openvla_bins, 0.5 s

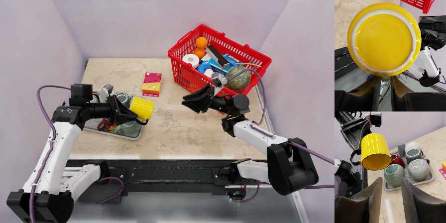R 76 -48 684, -95 -32 -1, 21 -64 74, 31. L -133 18 659, 81 -5 58, 42 -64 -64, 14. Camera 855, 0 -48 -88

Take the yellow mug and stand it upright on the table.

127 128 128 127 129 128 87 150 127 126 84 160 110 0
